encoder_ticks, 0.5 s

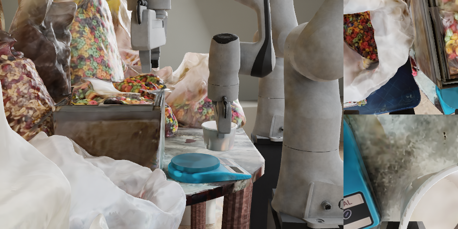R joints 17 5 37 -163 -24 159 117, 183 -31 83, 2 -14 -99, 9 -99 14, 4. L joints 0 -37 0 -158 0 119 46, 332 310 312, -2 -1 -100, -1 -100 1, 78. Camera 184 1150 386, 12 -97 -21, -99 -12 0
2240,2104,2473,198,1773,3857,3380,4,2049,1625,2052,254,2043,3406,2572,78

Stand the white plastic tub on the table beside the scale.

2280,2181,2407,233,1644,3881,3486,0,2049,1625,2052,254,2043,3406,2572,78
